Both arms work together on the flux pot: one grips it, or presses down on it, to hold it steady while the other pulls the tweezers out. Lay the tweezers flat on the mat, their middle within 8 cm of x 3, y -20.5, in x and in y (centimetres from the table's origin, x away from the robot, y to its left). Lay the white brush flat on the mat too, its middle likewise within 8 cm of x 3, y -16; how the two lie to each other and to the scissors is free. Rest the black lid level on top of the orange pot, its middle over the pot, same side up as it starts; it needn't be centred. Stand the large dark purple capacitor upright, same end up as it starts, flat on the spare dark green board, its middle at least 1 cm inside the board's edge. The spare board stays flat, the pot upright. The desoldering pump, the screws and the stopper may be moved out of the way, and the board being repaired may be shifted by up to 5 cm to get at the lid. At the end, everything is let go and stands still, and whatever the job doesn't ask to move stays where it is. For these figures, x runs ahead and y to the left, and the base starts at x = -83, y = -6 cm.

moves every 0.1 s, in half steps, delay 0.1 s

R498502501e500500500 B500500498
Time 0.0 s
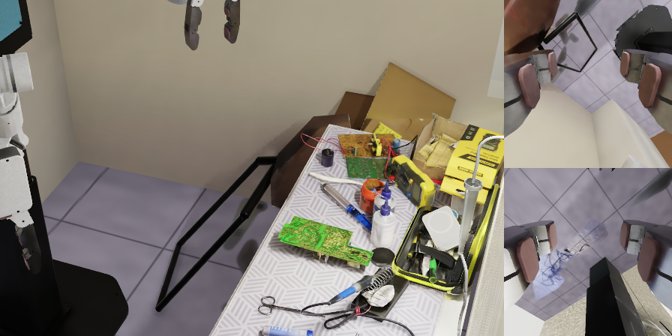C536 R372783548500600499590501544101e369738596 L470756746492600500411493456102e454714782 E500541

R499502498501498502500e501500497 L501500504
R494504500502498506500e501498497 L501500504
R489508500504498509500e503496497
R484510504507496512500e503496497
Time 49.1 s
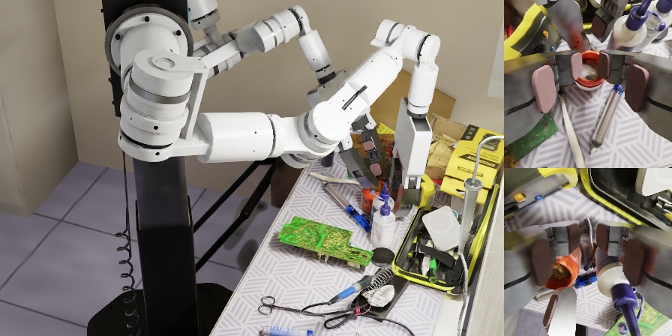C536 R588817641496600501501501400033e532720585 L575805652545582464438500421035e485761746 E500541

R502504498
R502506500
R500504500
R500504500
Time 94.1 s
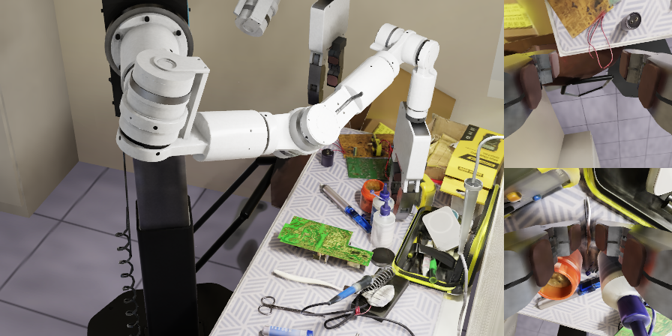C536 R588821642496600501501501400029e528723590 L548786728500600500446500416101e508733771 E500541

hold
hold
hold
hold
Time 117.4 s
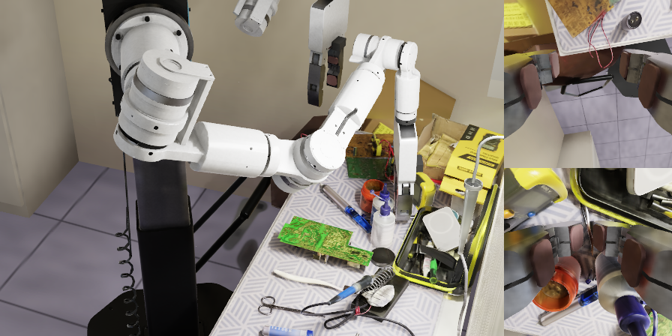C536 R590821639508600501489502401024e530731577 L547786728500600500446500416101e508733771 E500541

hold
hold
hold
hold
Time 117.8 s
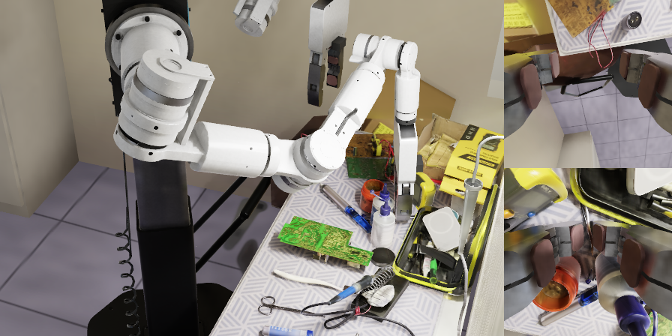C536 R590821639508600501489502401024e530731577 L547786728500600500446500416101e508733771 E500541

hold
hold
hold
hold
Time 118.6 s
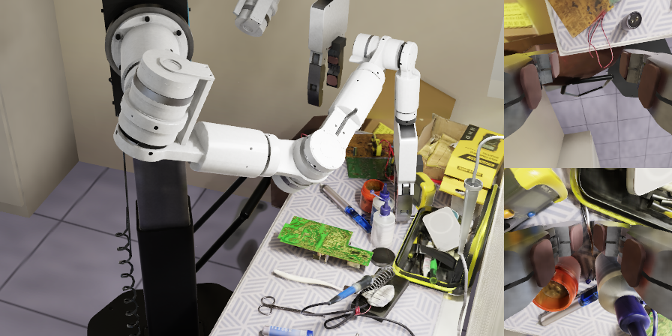C536 R590821639508600501489502401025e530731577 L547786728500600500446500416101e508733771 E500541

hold
hold
hold
hold
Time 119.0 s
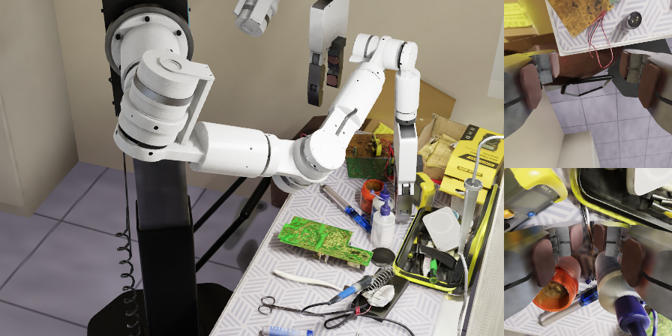C536 R590821639508600501489502401025e530731577 L547786728500600500446500416101e508733771 E500541

hold
hold
hold
hold
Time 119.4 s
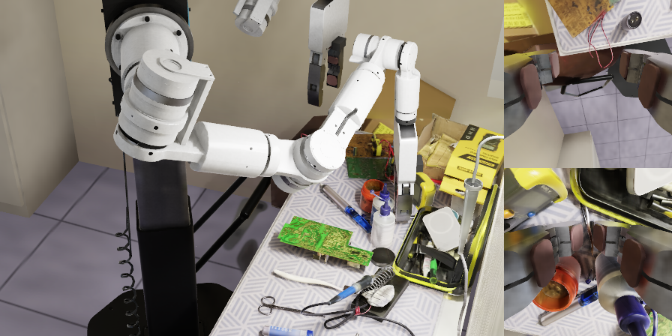C536 R590821639508600501489502401025e530731577 L547786728500600500446500416101e508733771 E500541

hold
hold
hold
hold
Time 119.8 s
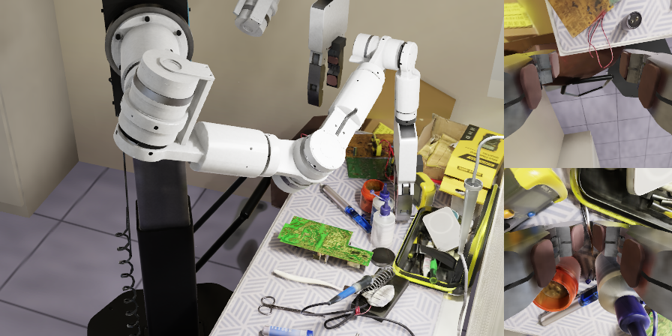C536 R590821639508600501489502401024e530731577 L547786728500600500446500416101e508733771 E500541

hold
hold
hold
hold
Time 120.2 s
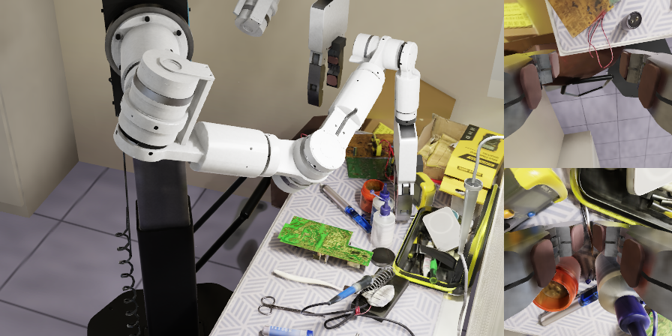C536 R590821639508600501489502401024e530731577 L547786728500600500446500416101e508733771 E500541

hold
hold
hold
hold
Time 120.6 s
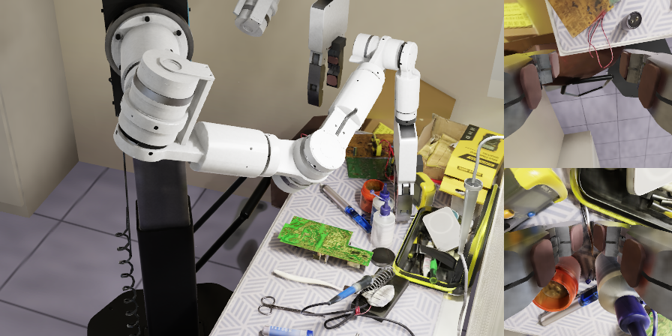C536 R590821639508600501489502401024e530731577 L547786728500600500446500416101e508733771 E500541

hold
hold
hold
hold
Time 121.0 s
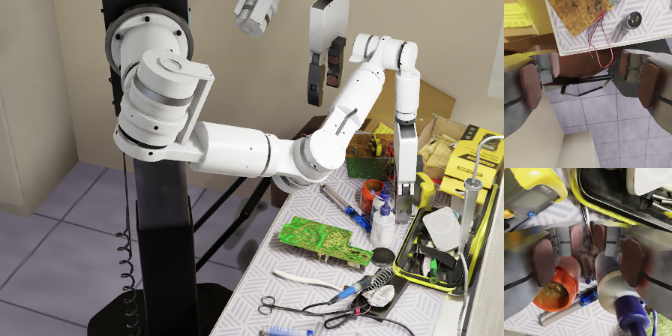C536 R590821639508600501489502401025e530731577 L547786728500600500446500416101e508733771 E500541

hold
hold
hold
hold
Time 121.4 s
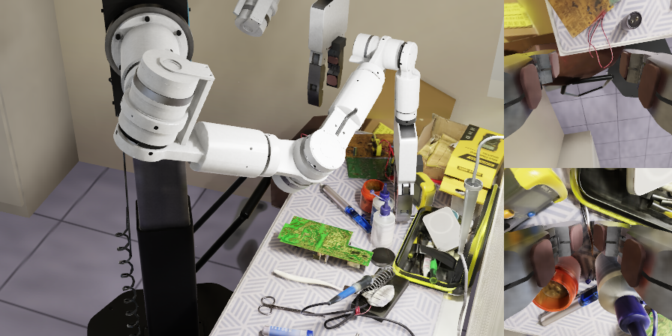C536 R590821639508600501489502401025e530731577 L547786728500600500446500416101e508733771 E500541

hold
hold
hold
hold
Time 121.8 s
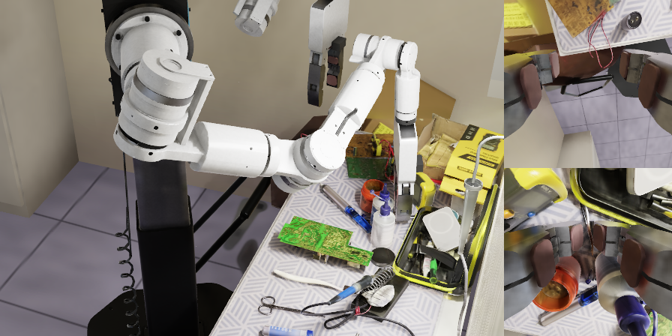C536 R590821639508600501489502401025e530731577 L547786728500600500446500416101e508733771 E500541

hold
hold
hold
hold
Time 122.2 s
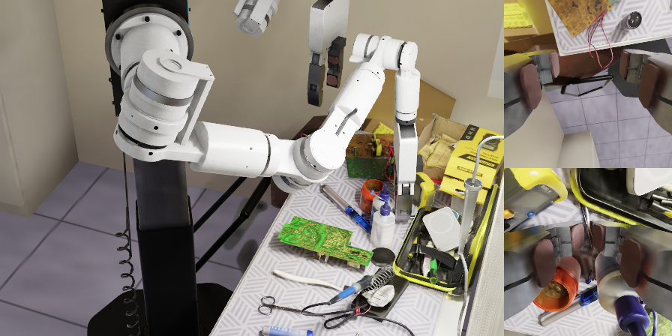C536 R590821639508600501489502401024e530731577 L547786728500600500446500416101e508733771 E500541

hold
hold
hold
hold
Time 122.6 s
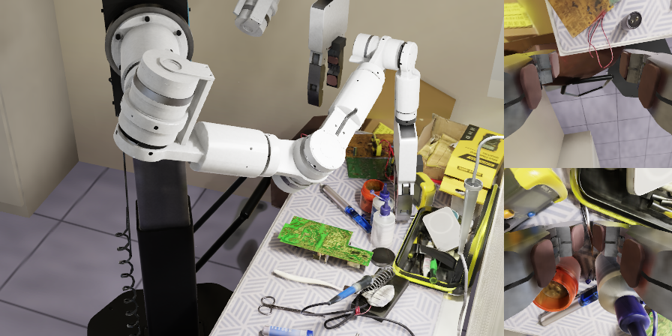C536 R590821639508600501489502401024e530731577 L547786728500600500446500416101e508733771 E500541

hold
hold
hold
hold
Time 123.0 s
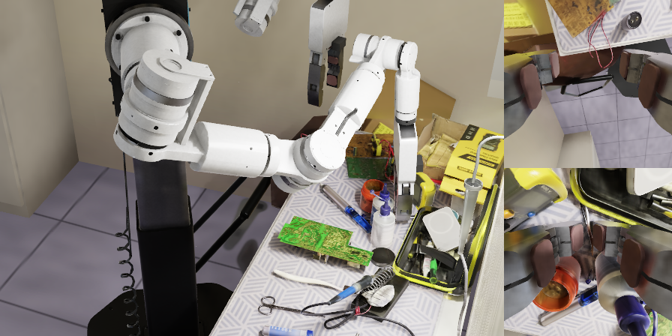C536 R590821639508600501489502401024e530730577 L547786728500600500446500416101e508733771 E500541

hold
R498496500499488506507
R496492499498478512506
R499494496500476512500
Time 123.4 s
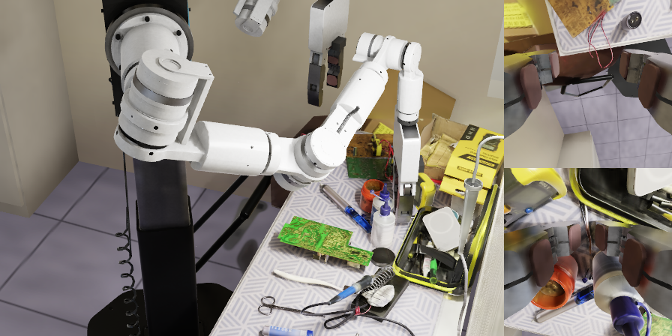C536 R590821638505600501495501400031e531729578 L547786728500600500446500416101e508733771 E500541

R498496500500474512500
R500502498499488508500
R502504500
R500510500
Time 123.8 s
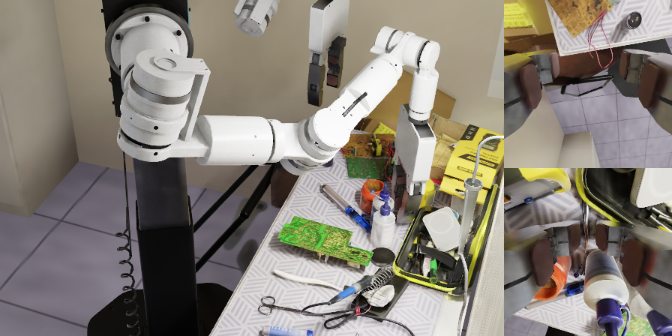C536 R590820638498600501508501400032e532722583 L547786728500600500446500416101e508733771 E500541

R500512500
R500510500
R500508500
R500506502
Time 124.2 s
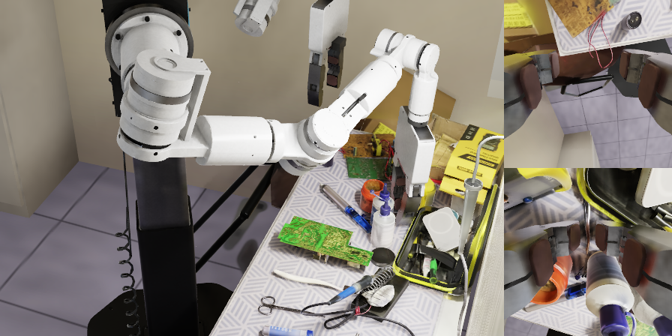C536 R590822638498600501508501400032e532722583 L547786728500600500446500416101e508733771 E500541

R500504502
R500504500500498500492
R500504500500498500493
R500504500500500500495
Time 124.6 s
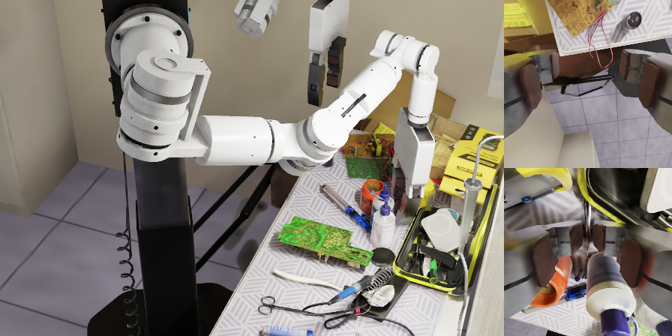C536 R590823638498600501509501400024e532723583 L547786728500600500446500416101e508733771 E500541

Re501506492
hold
R500502500
R500502500500500500496
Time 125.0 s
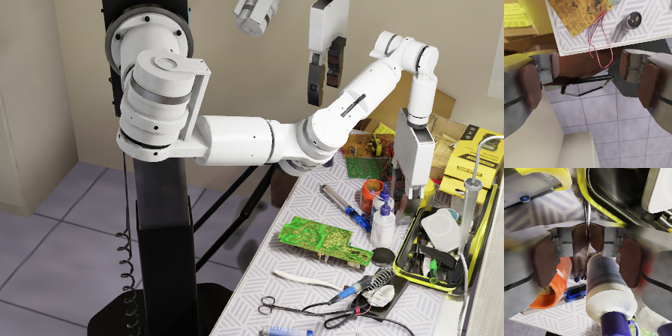C536 R590824639498600501509501400020e532723583 L547786728500600500446500416101e508733771 E500541

hold
hold
R500502500
hold
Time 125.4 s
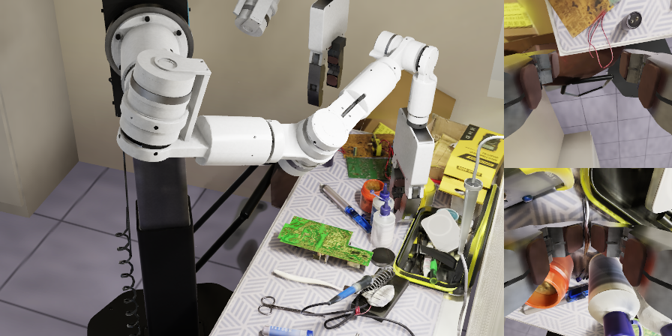C536 R589823639498600501509501400016e532723583 L547786728500600500446500416101e508733771 E500541

hold
hold
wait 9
R498500502500502500500
R497500504500504500500
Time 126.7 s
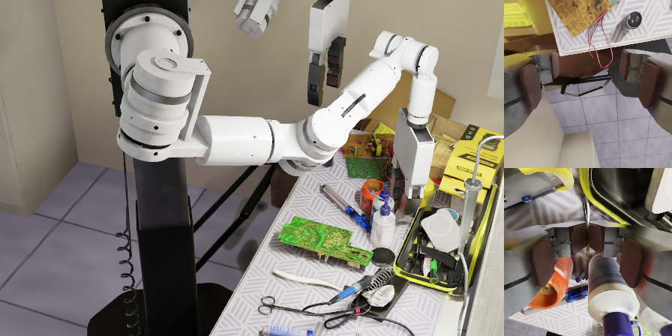C536 R589824639498600501509501400015e532723583 L547786728500600500446500416101e508733771 E500541

R497500504502506500500
R496498503502506500500
R496500503500506502500
R497500506500506502500e498492512
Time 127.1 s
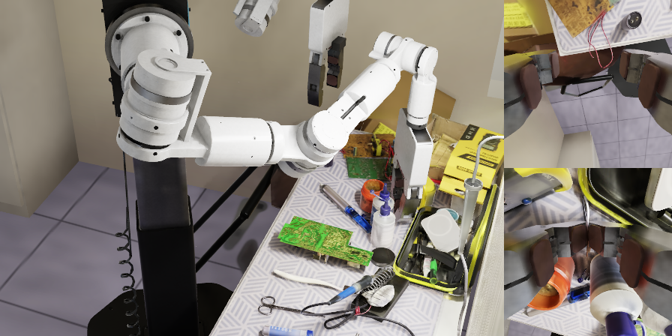C536 R589824639498600502505502400015e532723583 L547786728500600500446500416101e508733771 E500541

R497496506500506500500
R497496504
R500496502500502502500
R500490502
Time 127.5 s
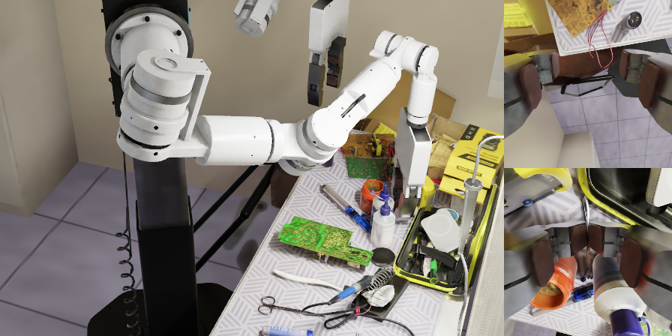C536 R589823640497600501501502400015e532723584 L547786728500600500446500416101e508733771 E500541

R500482502
R500478502
R500476500
R500484500
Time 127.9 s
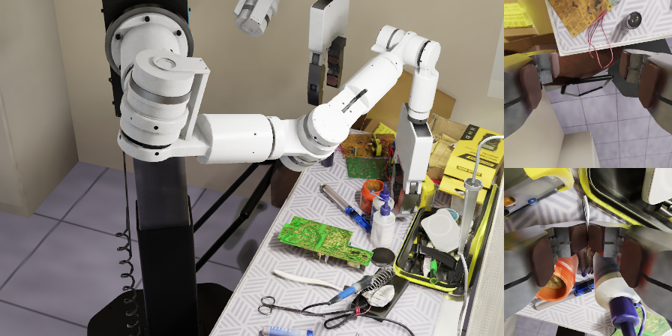C536 R589820640496600501501501400015e532721585 L547786728500600500446500416101e508733771 E500541

R500496500
hold
hold
hold
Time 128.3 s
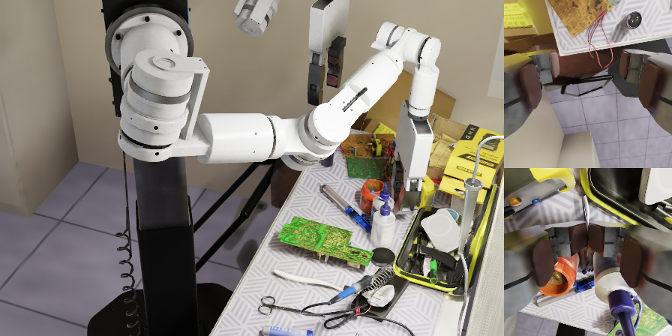C536 R589819640497600501501501400015e532720584 L547786728500600500446500416101e508733771 E500541

R500494502
R500490502500502498500
R502480502
R501474504
R502474502500500498500
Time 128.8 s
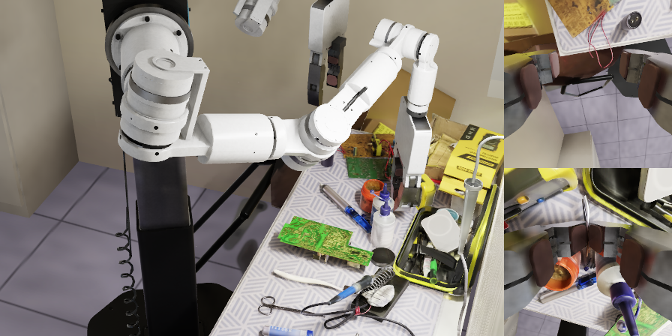C536 R588816640497600502501502400015e533720584 L547786728500600500446500416101e508733771 E500541

R500472502
R500472502501500496500
R502474502
R501474504
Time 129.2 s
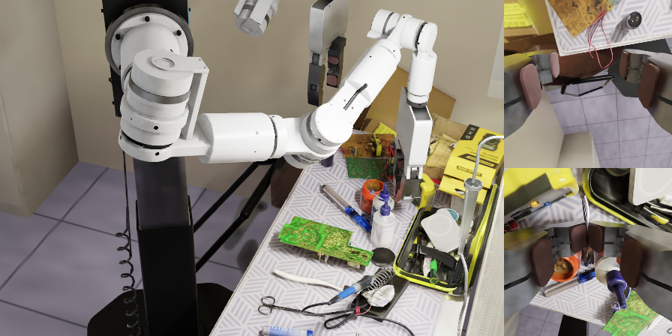C536 R589809641499600502500502400015e533719583 L547786728500600500446500416101e508733771 E500541

R499474506500500498500
R495482520501500494500
R495488526501502494500
R494494517
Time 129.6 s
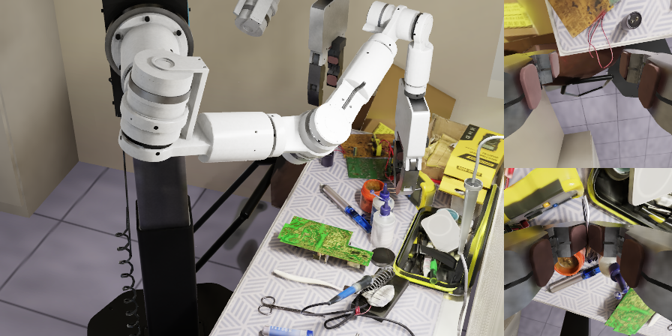C536 R589805643502600502499502400015e533720584 L547786728500600500446500416101e508733771 E500541

R492496517501502496500
R489496523501502494500
R489498523501502494500
R484500516
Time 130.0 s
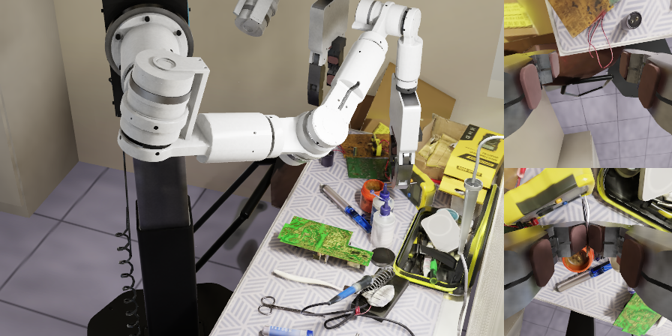C536 R587804647505600503498503400015e531722585 L547786728500600500446500416101e508733771 E500541

R476500515500504500500
R474500515
R485500510e501502494
R483500506500504500500e501502492
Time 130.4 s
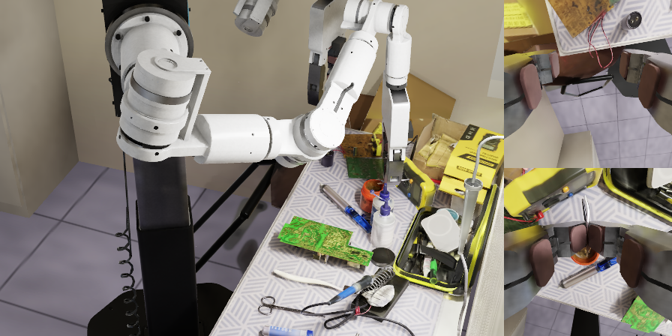C536 R582804650506600502496503400015e530724586 L547786728500600500446500416101e508733771 E500541

R477500503
R475498507500504500500
R477502507
R477502505500504502500
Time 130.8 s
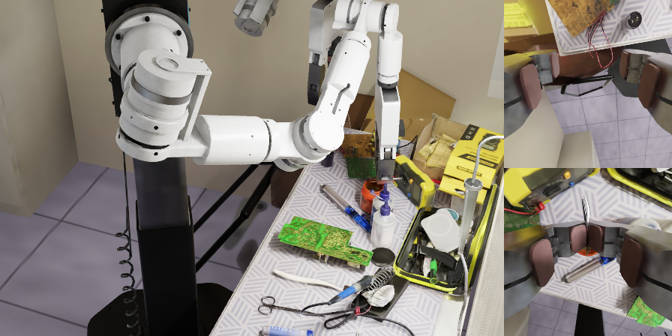C536 R578803651506600502493503400015e530725586 L547786728500600500446500416101e508733771 E500541

R471500502500506502500
R471500502500506502500
R478502501
R478500497500504502500
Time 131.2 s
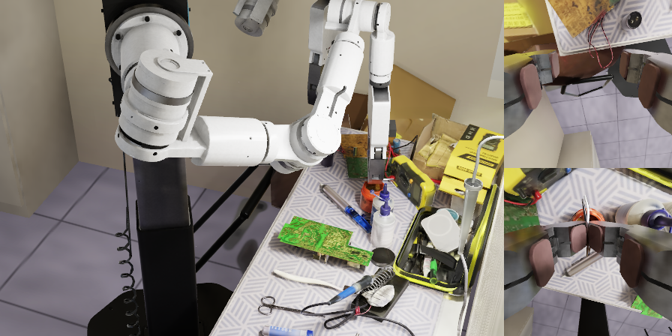C536 R573804651505600501489502401015e528727586 L547786728500600500446500416101e508733771 E500541

R475500493500508502500
R473502490500510502500e500510486
R475502491500508502500e502508484
R480502485500508502500
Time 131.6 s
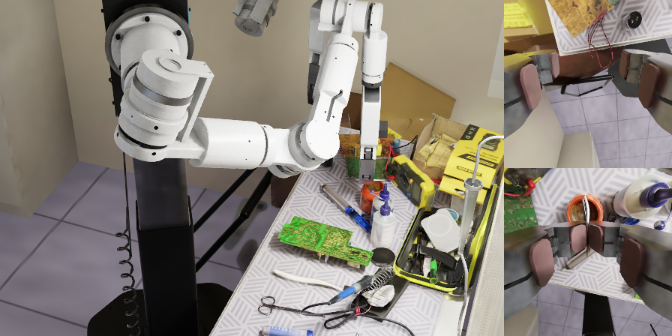C536 R567803650504600501483502401015e528730585 L547786728500600500446500416101e508733771 E500541

R478502483500510502500
R478502481500510502500
R478502483500508502500
R485500488
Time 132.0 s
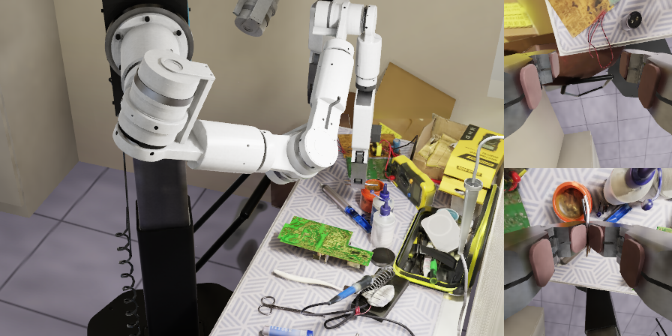C536 R562804647502600501476501403015e527733583 L547786728500600500446500416101e508733771 E500541

R488500486500506502500
R485502480500508502500
R485502478500506500500e501510476
R485502478500506502500e503510476
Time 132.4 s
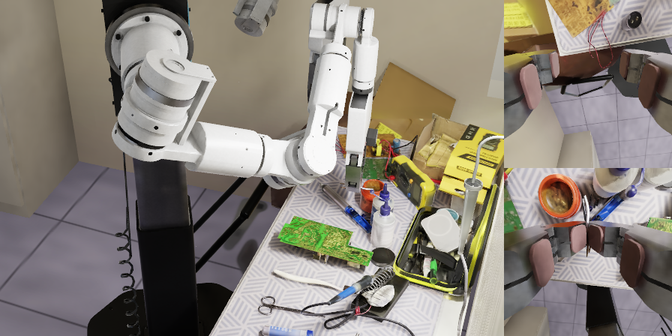C536 R559804643501600500472501404015e526735580 L547786728500600500446500416101e508733771 E500541

R490502483
R490502483
R491502477500502500500
R492502473500504500500
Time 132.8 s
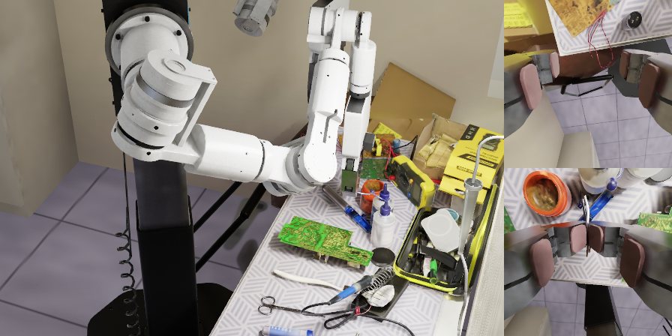C536 R557804639500600500470500405015e526737577 L547786728500600500446500416101e508733771 E500541

R489502474
R491502475500502502500
R491502475
R493500473502502500500
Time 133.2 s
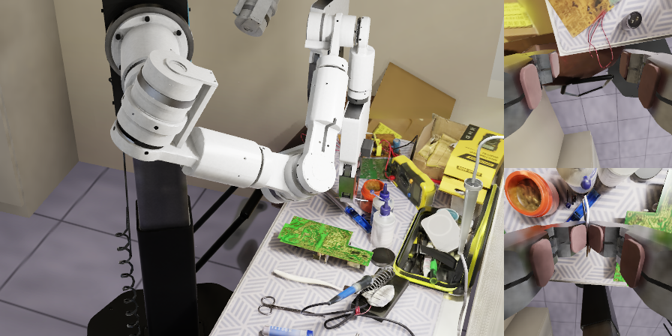C536 R555804633500600500468500405015e525740573 L547786728500600500446500416101e508733771 E500541

R493502473
R492502473
R491502475
R493502475500502500500
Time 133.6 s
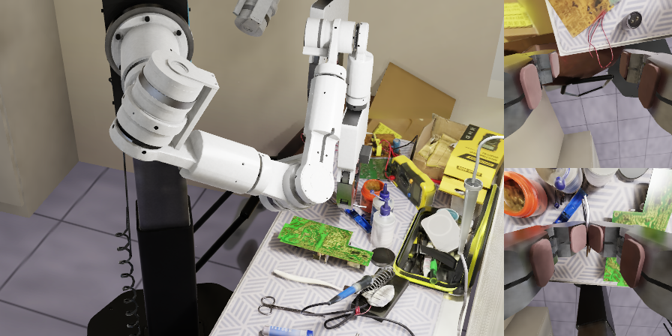C536 R553804628500600501467501405015e524743568 L547786728500600500446500416101e508733771 E500541

R493502473
R493502473
R492502473500502502500
R491502475
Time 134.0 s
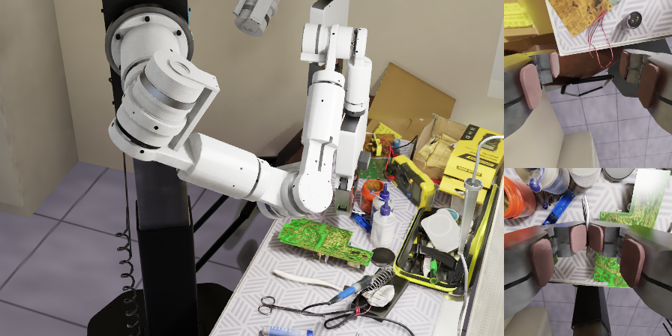C536 R552805622499600501466500406015e523745564 L547786728500600500446500416101e508733771 E500541

R493502475
R493502473
R493500473
R492500473500502500500
